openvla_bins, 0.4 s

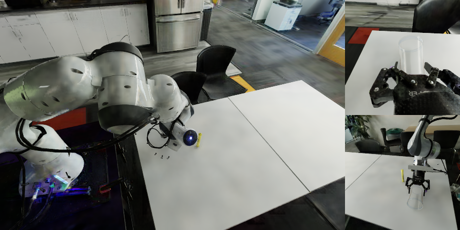R -11 99 1029, -26 1 97, 94 -25 25, 88. Camera 849, 1 -69 -72

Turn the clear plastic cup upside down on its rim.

129 127 129 130 128 128 127
